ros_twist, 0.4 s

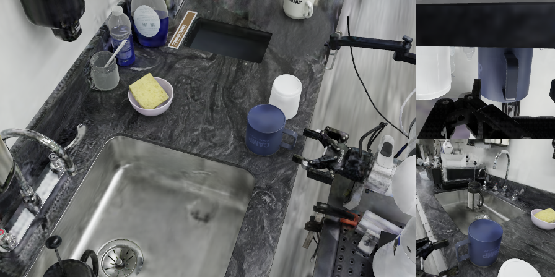R 293 -198 48, 99 -12 1, 12 99 0, 81. Camera 287 509 942, 19 -58 -79, -95 -31 0

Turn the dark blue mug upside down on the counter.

twist: {linear: {x: -0.027, y: 0.002, z: 0.003}, angular: {x: 0.01, y: -0.01, z: -0.01}}
gripper: {position: 0.088}
